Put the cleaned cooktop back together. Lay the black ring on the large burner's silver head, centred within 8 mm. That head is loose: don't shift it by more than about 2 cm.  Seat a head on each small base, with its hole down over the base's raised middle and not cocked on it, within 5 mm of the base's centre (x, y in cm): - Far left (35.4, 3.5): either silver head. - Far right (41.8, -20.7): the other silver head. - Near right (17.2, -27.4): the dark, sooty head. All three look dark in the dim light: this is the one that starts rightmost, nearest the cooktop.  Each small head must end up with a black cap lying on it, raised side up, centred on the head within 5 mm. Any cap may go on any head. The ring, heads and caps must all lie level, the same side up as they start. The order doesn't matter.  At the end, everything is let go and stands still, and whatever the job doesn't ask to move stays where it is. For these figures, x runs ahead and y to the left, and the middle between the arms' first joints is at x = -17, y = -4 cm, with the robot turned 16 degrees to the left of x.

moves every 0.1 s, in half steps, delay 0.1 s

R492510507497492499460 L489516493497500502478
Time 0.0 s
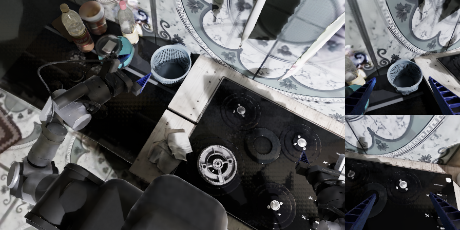C572 R615698283524558578596500471104e588698187 L473697363567526569572500430103e391705266

R485518514492484498460 L476530487492500507478
R475532524486470499463 L453554480487498513488
R467542531482462497482 L440570473484498516500
R463552536479456496493e527466521 L424586467481498519500
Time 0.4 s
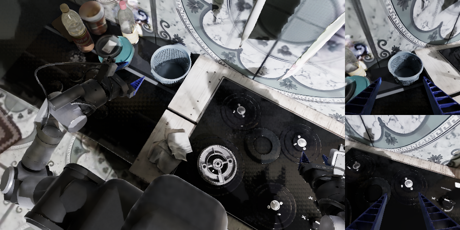C572 R610704287510565575599496491055e591695190 L465706358565536567572500430082e387701260

R457554540477452497500e530462534 L416592465479498520500
R461556540477452497500 L410592463479496520500
R458556542477452497500 L409590461479496520500
R460558538476452496500 L408588460477496521500
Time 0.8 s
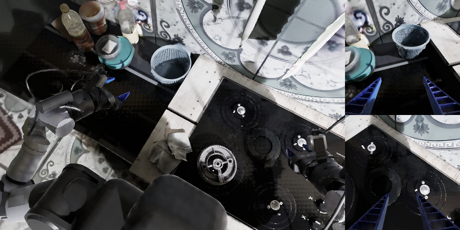C572 R601715295487576563596494528054e595690199 L449724351559553561572500431082e382695250

R460558538476452496500 L406586461477494521500
R464552533478458499500 L408584460477494523500
R468546529481462500500e501468567 L410584459475496524500
R479534520487474498500e504470545 L421576466481496519500
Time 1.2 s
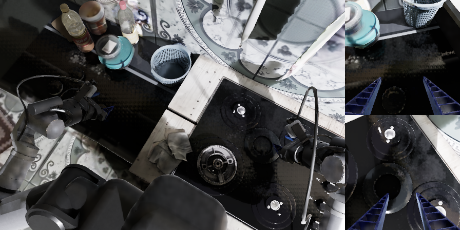C572 R594724302472584547584497555054e596686212 L433739344548569554574500433082e379691245

R490524511492484498500 L434568472486494511500
R496510505495494499500 L454550478491494505500
R497504502 L468534486
L484518493
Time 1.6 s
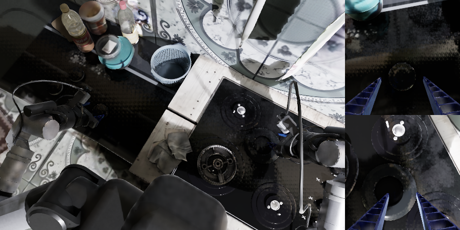C572 R592728304469587539578500563054e596682218 L421751339541577549576501435082e378689242

Re504492495 L493508497
Re504492495
hold
hold
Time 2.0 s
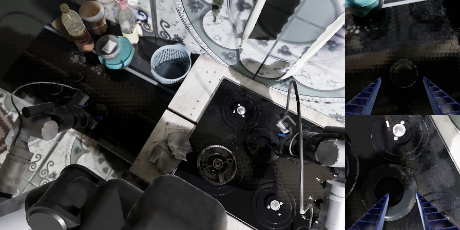C572 R592728304469587539578500563054e596681218 L420752338541577549576500436082e379689242

hold
hold
R508512509
R517524520
R514530520
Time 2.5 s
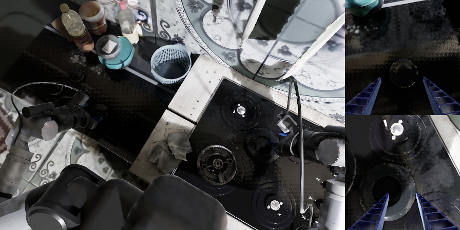C572 R593730305469587539578500563054e596681219 L420752338541577549576500436082e379689242

R508530514
R504528507
R499526503
R499520498
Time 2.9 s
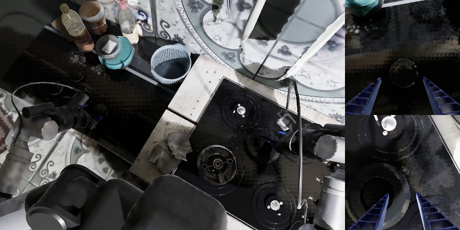C572 R595735307469587539578500563054e595682222 L420752338541577549576500436082e379689242

R499516498
R500514500
R497514499e503496493
R499510498e505496492
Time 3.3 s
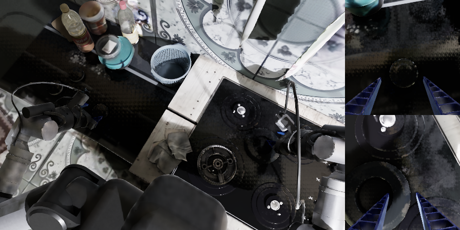C572 R595738308469586539578500563054e594683222 L420752338541577549576500436082e379689242

R500500500
hold
hold
hold
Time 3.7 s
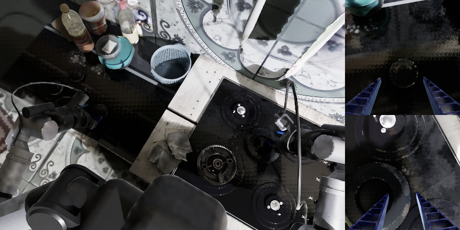C572 R595738308469587539578500563054e595682222 L420752338541577549576500436082e379689241

hold
hold
hold
R502502499
hold
hold
R500504500
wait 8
R501500497 L503516498
R501498495501500502500 L504532495
R501498495501500502467 L505538497
R501498497500500500467 L503532501
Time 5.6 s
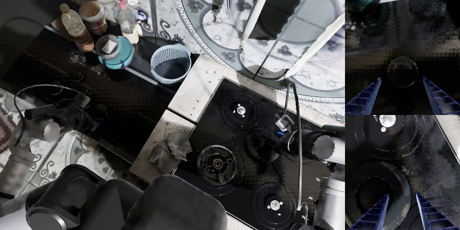C572 R595738307468586539578500563048e595682221 L420757337541577549576500436082e380691241

R497498499500498500479 L502528503
R497500499500498500488 L501526502
R496482498500500500488 L501514502
R495464496500502500488 L501504502
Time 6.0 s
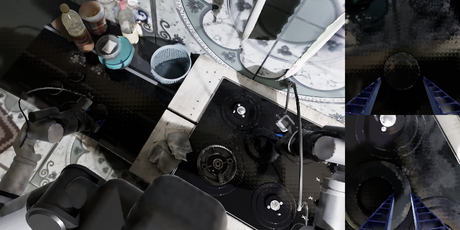C572 R595738307468586539578500563034e595682221 L420762337541577549577500436082e381693241

R484434496502506499490 L502498503502500499465
R474416495503508498490 L502500503502500499465
R451418485504510500490 L501500502500500500477
R437432473503512501490 L501500502500500500487
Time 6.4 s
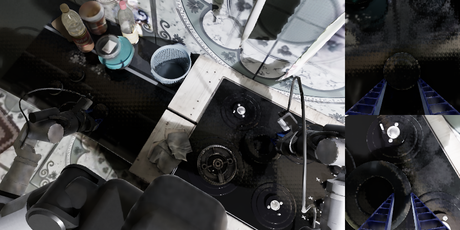C572 R591726305471587541582501557034e597679217 L420763337541577549577500436060e381693241

R411466458502510499490e513494452 L500500500500500500488
R396488451503512498490e509502450 L500500500500500500488
R384502444502510499490
R385502445502510499490
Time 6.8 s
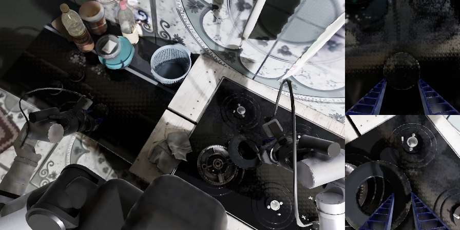C572 R574720296476586544588501547034e599679209 L420763338541577549577500436060e381694241

R399500453502510499490
R413502457502506499490
R438500470502504499490
R455498480e502492508
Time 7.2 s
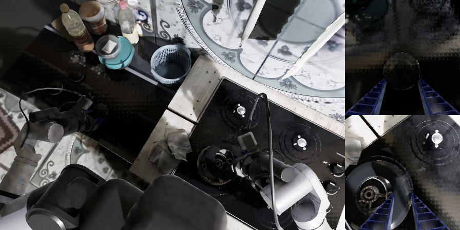C572 R556721287480586546592500539034e599681207 L420763338541577549577500436060e381694241

R479496492e503488505
R493496500
hold
R498496501
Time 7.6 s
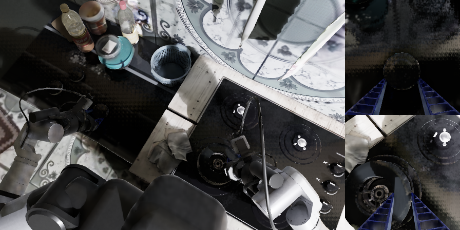C572 R552721285480586547592500539034e599681207 L420763338541577549577500436060e381693241

R498496501
R498496501
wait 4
R499510498 L504480500
R500520496 L510460501500502500490
R499524491 L537434503503512501490
R499518494 L563422500501516502490
R501514497 L592416498502522499490
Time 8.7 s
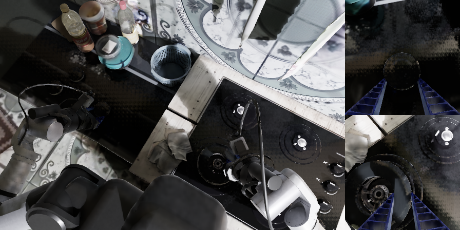C572 R552723285480586547592500539034e599682206 L425754337543577547574499433060e379691244

R501514497 L609418499503526501490
R501514497 L618424499503526501490
R499514498 L622428497503528501490
R499510498 L626436492502526499490
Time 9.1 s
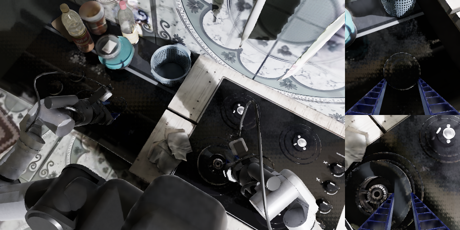C572 R552725285480586547592499539034e598683205 L450737337551577538560500420060e378687259

R499506498 L628438491502526499490
R500504500498502501514 L629446485502524499490
R500502500498502501513 L629450485502522499490
R500502500500500500509 L632458479502522499490
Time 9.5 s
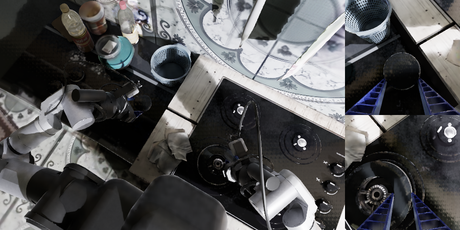C572 R552726285480586547592500539040e598683205 L472727335556577531549499413060e382685279

L632460479503520501490
R501482497 L632468472503516501490
R501462497 L632470472502514499490
R520456498502502499537 L634478463500512500490
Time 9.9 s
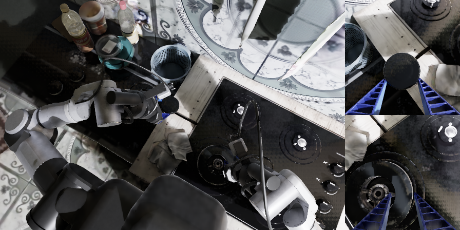C572 R551724284480586546592501539045e599682204 L499721330559577524538500408060e399685301

R536464490504504500537e516464469 L632480463502510499490
R566484479507506500525e514468419 L634488454502510499490
R586502469508508502506 L631494454500508500490
R605512460508512505500 L629502450500508500490
